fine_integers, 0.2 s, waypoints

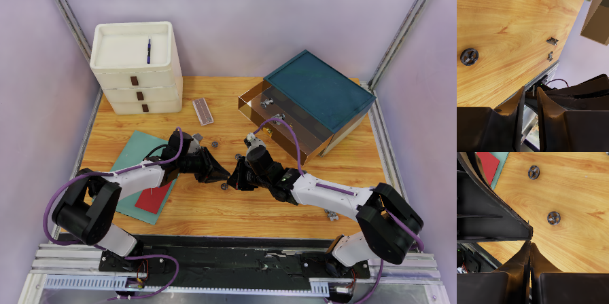R 233 14 100, 47 63 -62, 29 -77 -57, 0. L 255 31 101, 27 -79 -55, 26 -49 83, 13. Camera -164 1 957, 51 2 -86, 3 -100 -1
23251,1373,10014,-23461,-1434,-7302,40,25465,3130,10122,21121,4511,1380,1250

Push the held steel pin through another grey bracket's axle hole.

23135,1286,9760,-23517,-1448,-7252,0,25463,3131,10112,21123,4511,1377,1200
